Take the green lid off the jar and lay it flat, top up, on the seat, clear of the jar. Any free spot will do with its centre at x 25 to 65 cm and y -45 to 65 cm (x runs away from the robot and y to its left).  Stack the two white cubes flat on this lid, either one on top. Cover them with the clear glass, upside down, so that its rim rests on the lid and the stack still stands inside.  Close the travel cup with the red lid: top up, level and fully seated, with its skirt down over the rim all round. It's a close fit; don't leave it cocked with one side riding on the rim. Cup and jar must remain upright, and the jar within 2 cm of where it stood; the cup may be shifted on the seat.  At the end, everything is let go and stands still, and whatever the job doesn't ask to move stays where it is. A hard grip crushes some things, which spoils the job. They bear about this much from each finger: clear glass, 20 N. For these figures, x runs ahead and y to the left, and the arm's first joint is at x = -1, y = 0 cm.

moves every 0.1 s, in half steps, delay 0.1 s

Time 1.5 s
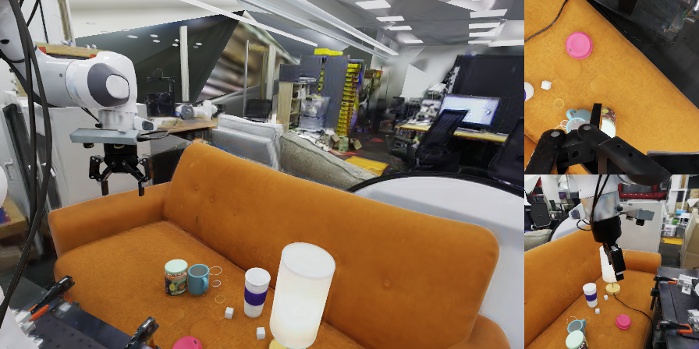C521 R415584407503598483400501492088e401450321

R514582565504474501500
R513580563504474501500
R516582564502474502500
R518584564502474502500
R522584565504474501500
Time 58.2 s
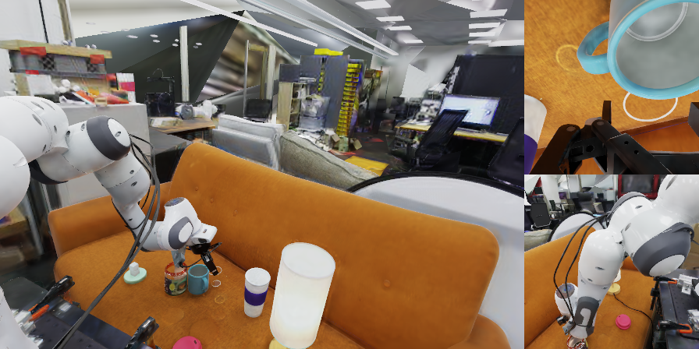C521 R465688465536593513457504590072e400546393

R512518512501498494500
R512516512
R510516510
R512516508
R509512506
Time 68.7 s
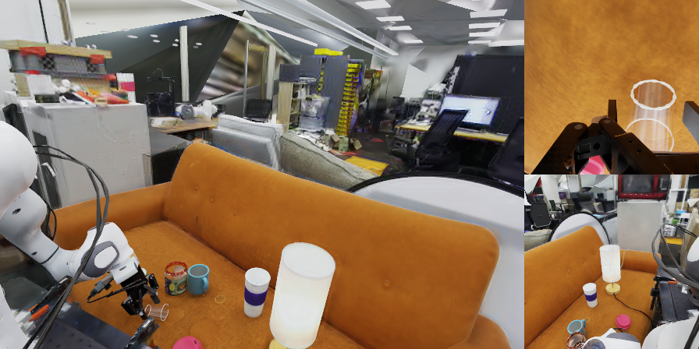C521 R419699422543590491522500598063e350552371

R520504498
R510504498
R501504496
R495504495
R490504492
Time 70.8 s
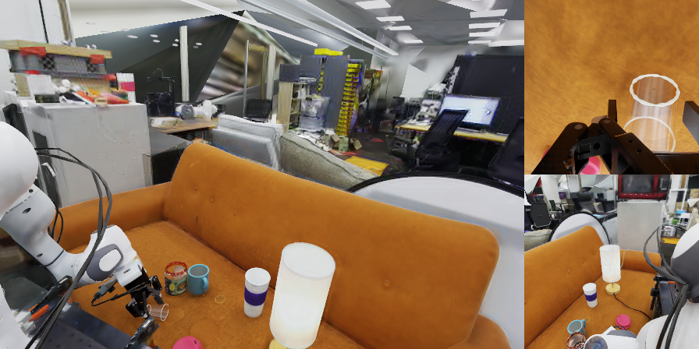C521 R422701422542590493518499598063e353552374

R504498501499494504500
hold
R495498497e503494504
R497500496e503496504
R501500496
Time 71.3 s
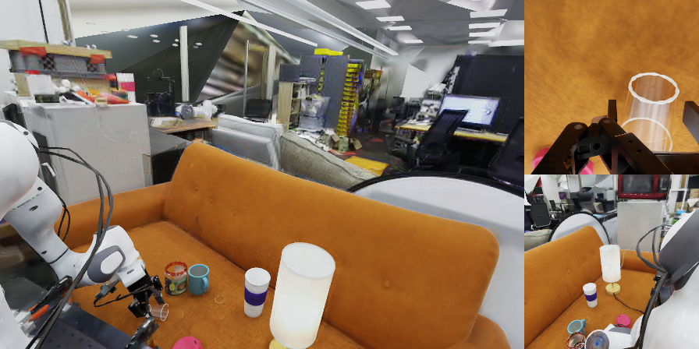C521 R422701422540592494515500599063e357550377

R504500497
R504500499
hold
hold
hold
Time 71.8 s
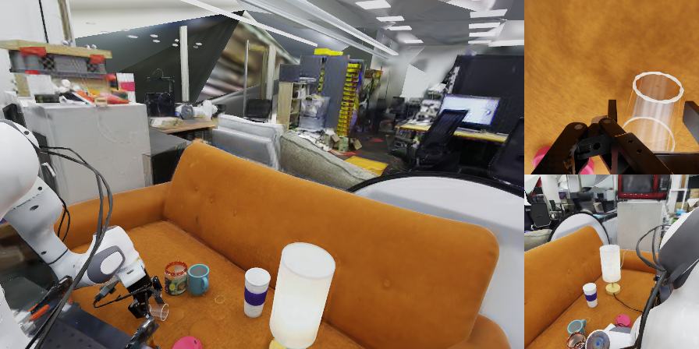C521 R422701422540591494514500599063e357550377

hold
hold
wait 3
R502502500500500500485
R502502500500500500485
R502502500500500500489
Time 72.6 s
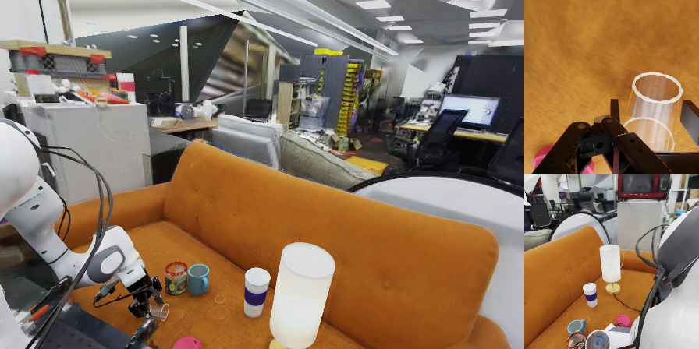C521 R422701422540592494514500599054e357549378

R500500502
R500500502
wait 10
R500478500500502502500
R500456500500506502500
R498440498501522508500
R497432492501536514500
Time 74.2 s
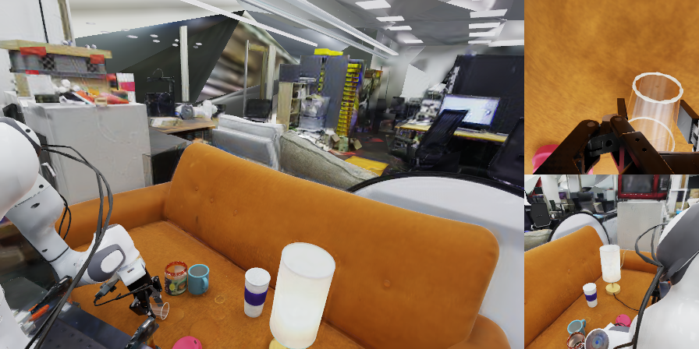C521 R422699423539592494515500599048e358547379

R491430485502548522500e538398540
R487430482505556526500
R478430478507558529500
R469430473508558531500
R460426471510556533500
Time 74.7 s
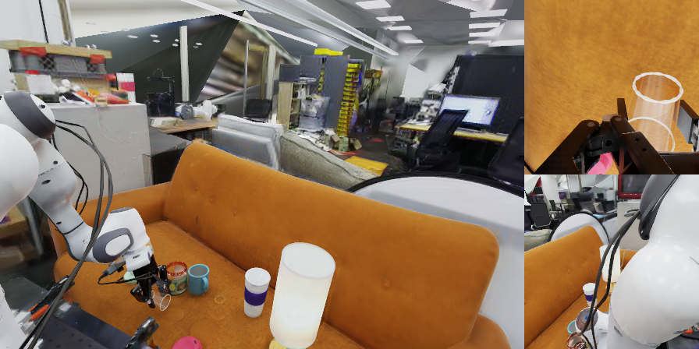C521 R423688424527596490540499592048e365533385

R456424471512552532500
R453418474517548536500
R454416480519546535500e610372511
R455412488522542535500
R459410495527540536500
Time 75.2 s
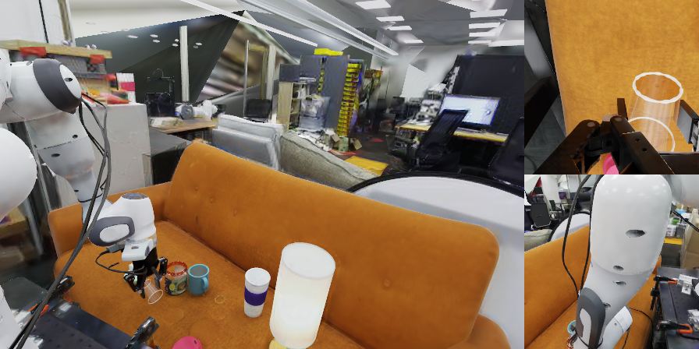C521 R417677422505600495566500576048e380514389

R460412505531538535500
R460416513531536535500
R462428527533532535500
R460442538534528532500
R452464549538524532500
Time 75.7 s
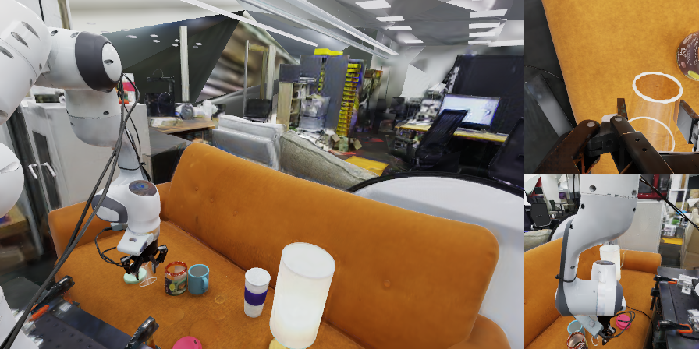C521 R413662428485597518581502559048e403498388

R451482556540522531500
R455502555542522531500
R461518554542520529500
R465536545543520527500
R466552539545518524500
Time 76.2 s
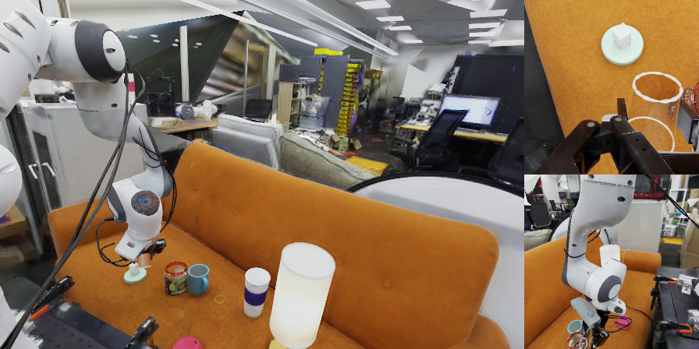C521 R405657440470584546587504550048e406496387

R468566528545518524500
R471574519545516524500
R474576515547516522500
R478572512544514520500
R485562509533512514500
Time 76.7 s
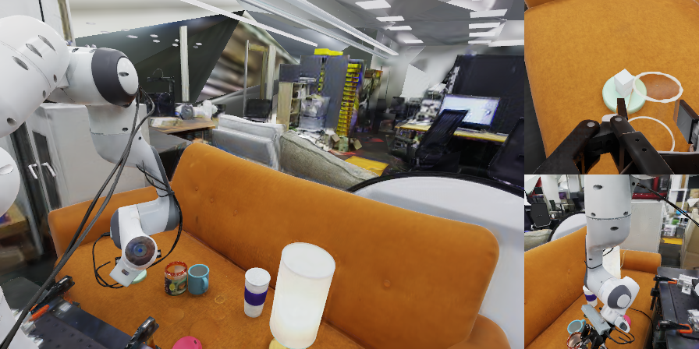C521 R398664447462560571589505545048e410507391

R486556513528512511500e537600514
R487548517526512512500e536592510
R487542519526510512500
R492542514522510510500
R494544509513508506500
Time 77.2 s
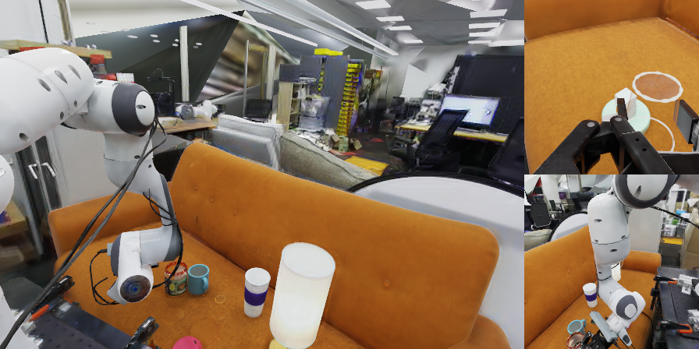C521 R395668450460541582591503542048e417521393

R491544506507506505500
R489540508505506503500e514550499
R489538508503506504500e516546499
R492534501502506502500
R497534492
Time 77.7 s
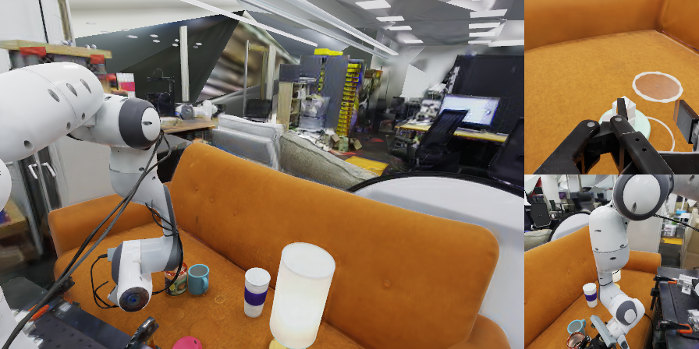C521 R394671454461534585591502541048e420527393

R498534486
R495532485
R493530485
R494526487
R497518492
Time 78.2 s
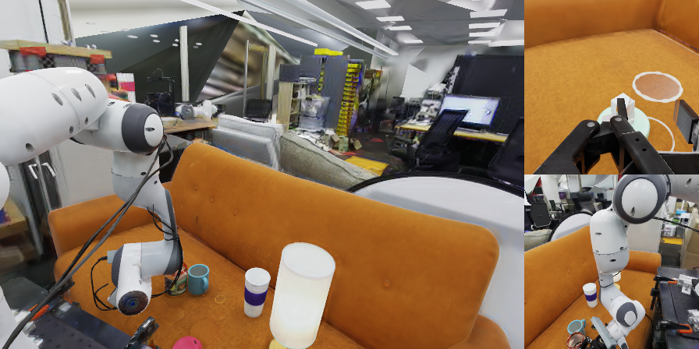C521 R394673453462534586592502540048e421530393

R500510498
hold
R501496504
R500494502
R498494500
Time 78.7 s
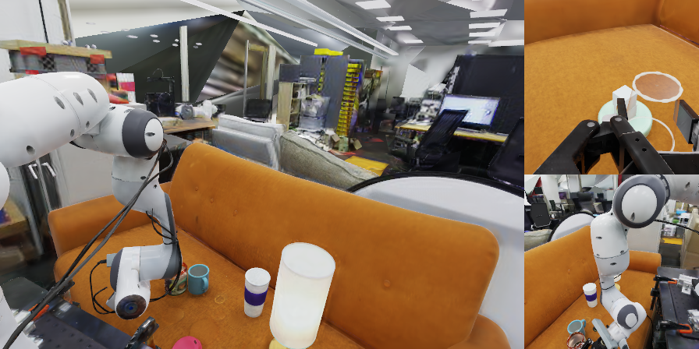C521 R394675453463535586592503539048e421532393

R498496498
R498496498
R500496498
R502496498
R504496497
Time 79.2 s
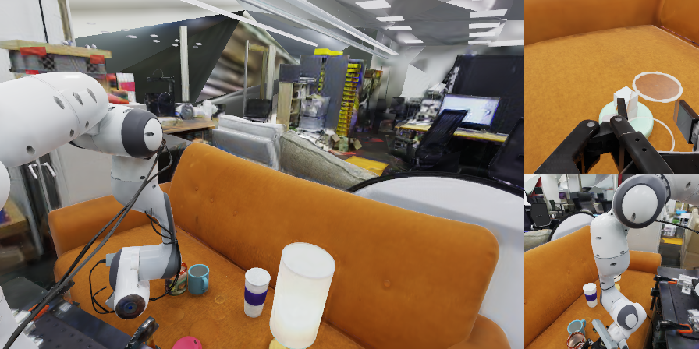C521 R393675453463535586592503539048e420532393

R504496497
R486496523
R468494546
R458494560
R446502573500498500500e488514502
R443508579e492524501
R452514574500500500500
R471534554
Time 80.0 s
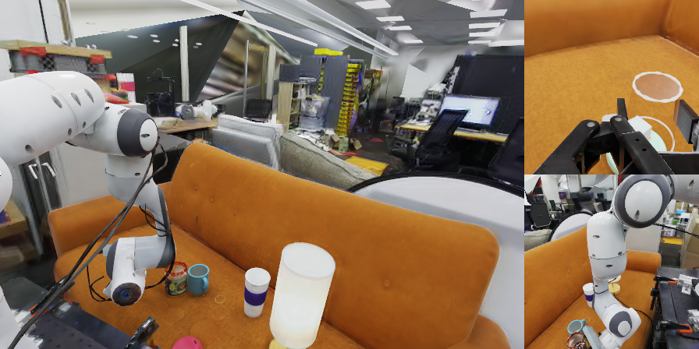C521 R385672464462533586592502540048e417532394

R485556531
R496574513e515578491
R499582506e518584489
R503578506
R503568508
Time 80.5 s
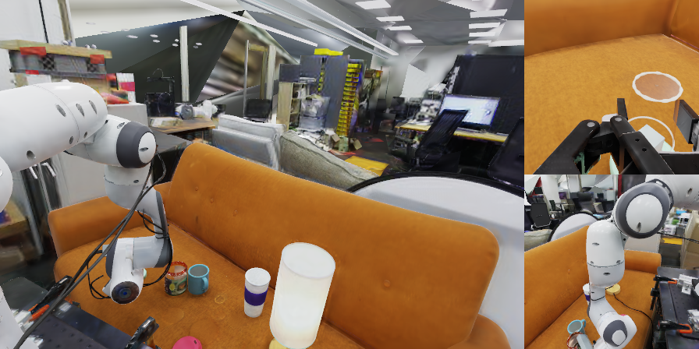C521 R382679468462533587592502540048e416539393

R503558508
R503544508
R501538506
R501534506
R499534504
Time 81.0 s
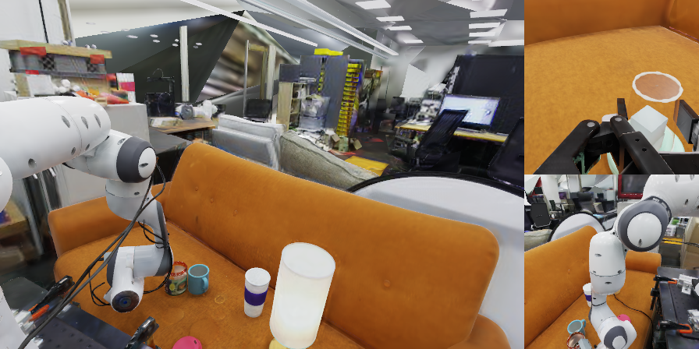C521 R382685468463532587592502538048e416546392

R498536502
R498538500e518540487
R498534500e518536489
R498528500
R500522502
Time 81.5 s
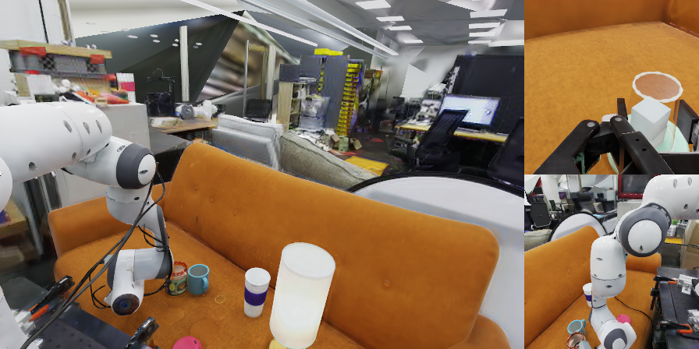C521 R382689468463532587592502538048e416549392

R500518502
R500516502
R502512502
R504510499
R502506500
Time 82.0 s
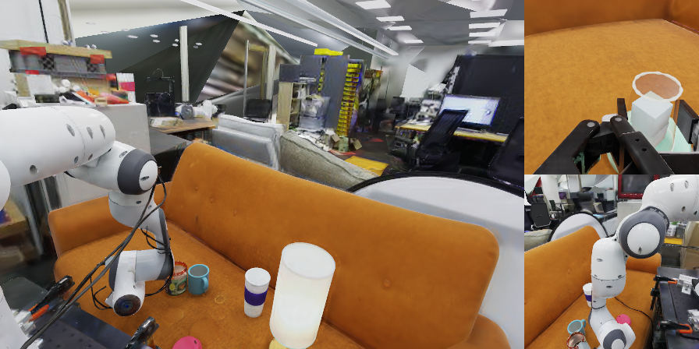C521 R382690469462533587592502539048e417552391

hold
R496500499
R496498499
R498498498
hold
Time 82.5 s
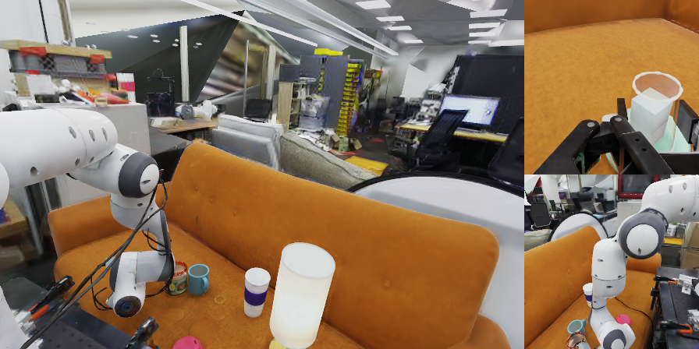C521 R382691469463533587592502539048e418553390

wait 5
R500498498500500500522
R500498498500500500522
R500498498500500500518
R502498498500500500508
hold
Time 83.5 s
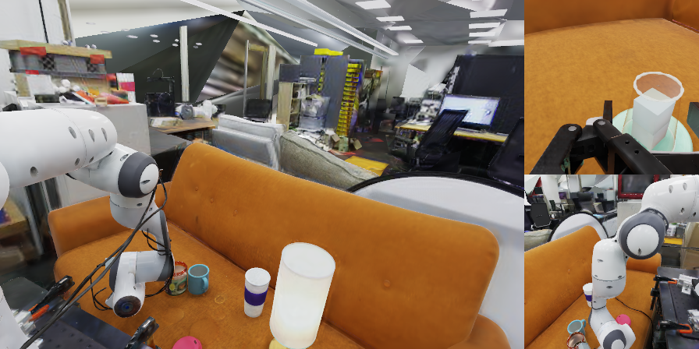C521 R382691469462533587592502539070e418553390

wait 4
R500496502
R500496502
hold
hold
hold
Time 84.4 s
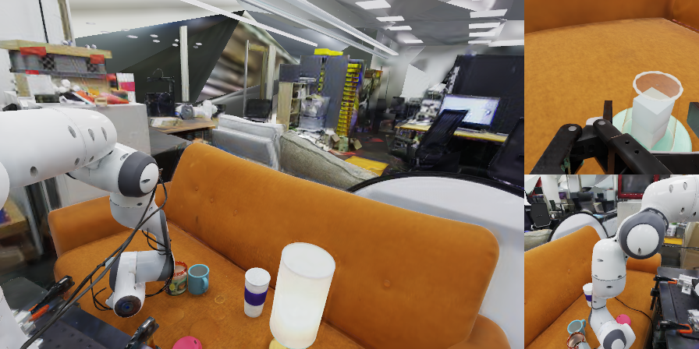C521 R382691469462533587592501540070e418552391

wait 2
R503474493
R506448489
R511432482496498499500
R518424476493494495500
R529430458484482491500
R537438436476470488500
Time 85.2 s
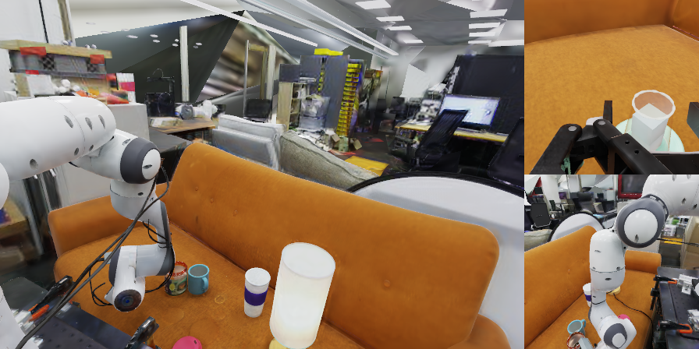C521 R383683467461534586591502541070e419543392

R542452419471462483500
R545458413467460484500
R545466409468460481500
R540472407468458481500
R540480407470458479517
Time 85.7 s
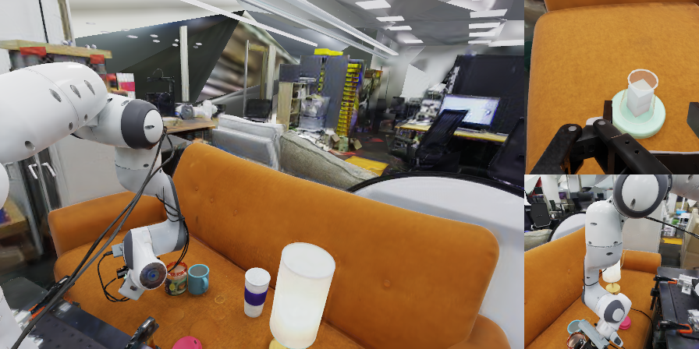C521 R392676453448551568580500561070e421526393

R539484410471458477517
R541488413473458474514
R542492417475458474500
R547494420477460472500
R551496422479460471500
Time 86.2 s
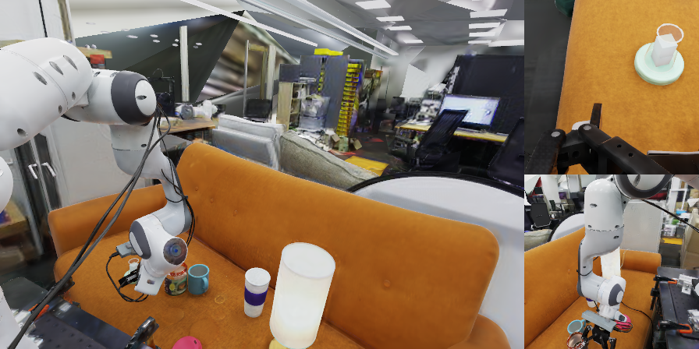C521 R401674436443569544562501579087e418515392

R553498423481460471500e483468495
R558500425481460471500
R561502430485460470500
R565504433486460470500
R566506435488460468500
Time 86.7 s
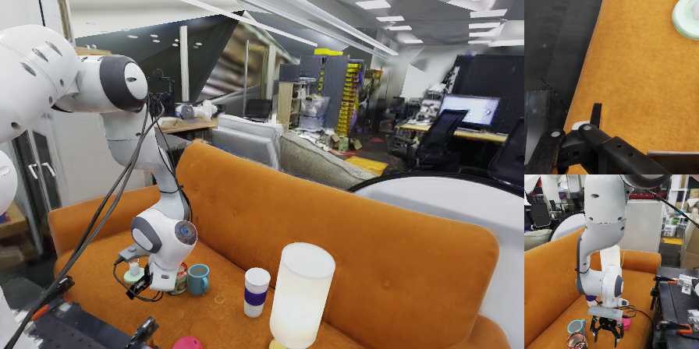C521 R412674421448583522542502591087e414509391

R568506437490458467500
R569508441494456469500
R571508443496456468500
R576510446498456468500
R580510447498454468500
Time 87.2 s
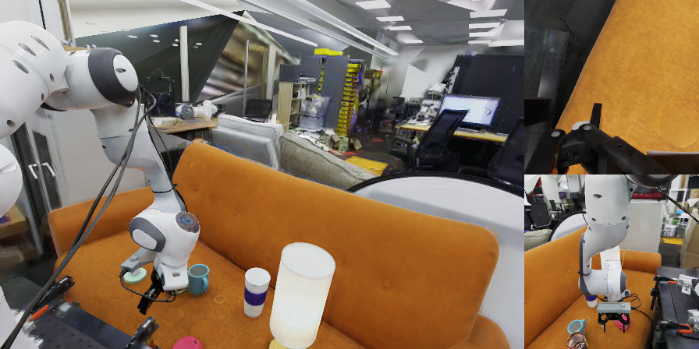C521 R425675408462592507522502598087e409508391

R583512451499454470500
R583516455501454469500
R586520458501454469500
R588526460503456469500
R587530464505458469500e512540510
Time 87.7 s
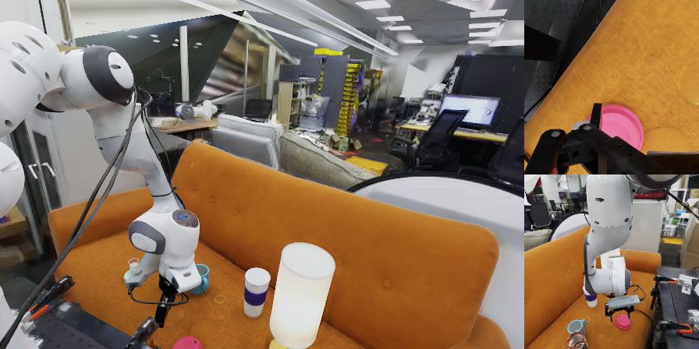C521 R440675397479598499499501600087e407508392

R582530471505460473500e512544510
R567530480504466477500
R561530491503472481500
R555532500503474483500
R548532506503476485500
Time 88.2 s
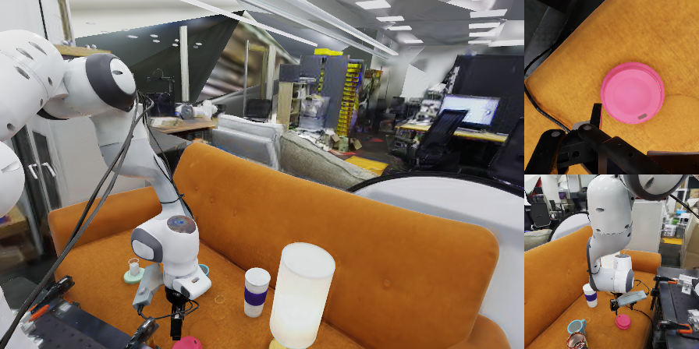C521 R452677390493600498483500598087e408512392

R542532507503480485500
R534530508502482487500
R526534510500484490500
R519538513501488492500
R515540514501490494500
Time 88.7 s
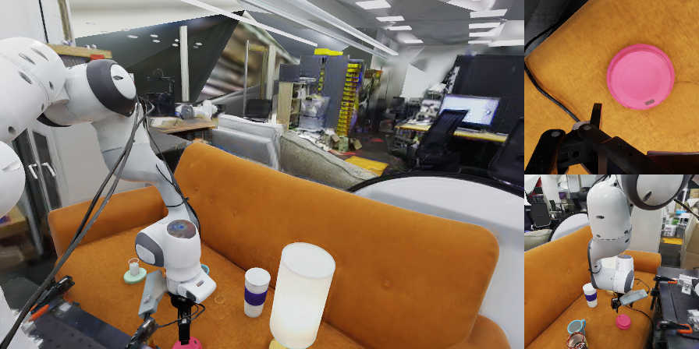C521 R457678388497600500477500597087e407515393

R513542514501490494500
R513540514499490496500
R511534514499490496500
R509530515499490496500
R509524515499490496500
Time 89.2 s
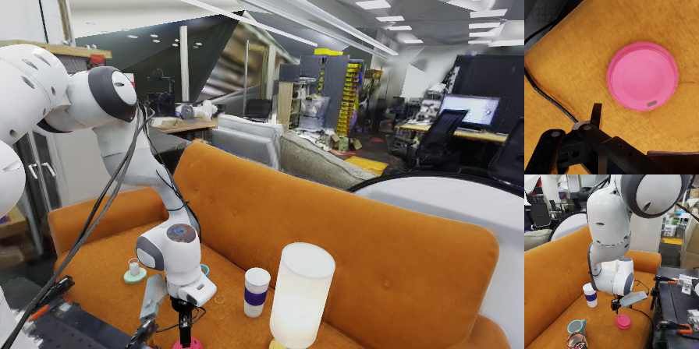C521 R458681388498600500476500597087e407518394

R509522515499492496500
R506522513499492496500
R508522513499492496500
R506520509500492498500
R503516506500494498500
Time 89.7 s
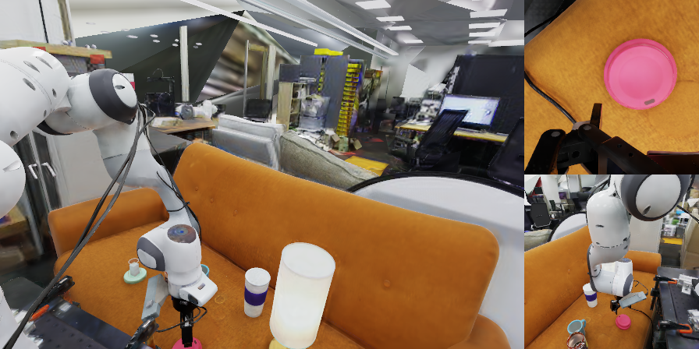C521 R458683390499600500474500597087e407520394

R502510502
R500504500
hold
R500496502
R500496502
